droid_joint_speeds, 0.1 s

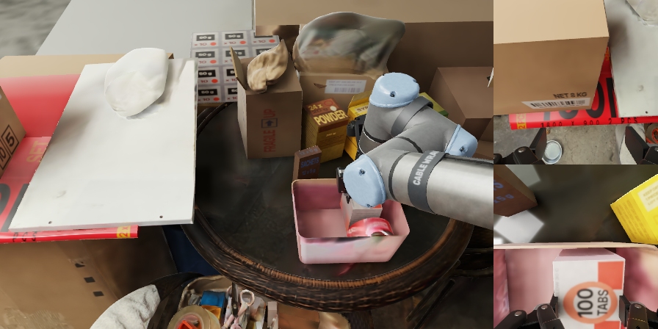R joints -55 -115 -96 -58 89 33, 587 -234 109, 3 -1 -100, 3 -100 1, 62. L joints -44 -52 -110 -85 71 41, 371 546 452, 49 4 -87, 2 -100 -3, 88. Camera -4 7 848, 69 2 -73, 1 -100 -2

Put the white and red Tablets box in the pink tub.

[0.00, -0.05, -0.02, 0.07, 0.00, 0.00, 0.75, 0.00, 0.00, 0.00, 0.00, 0.00, 0.00, 0.00]
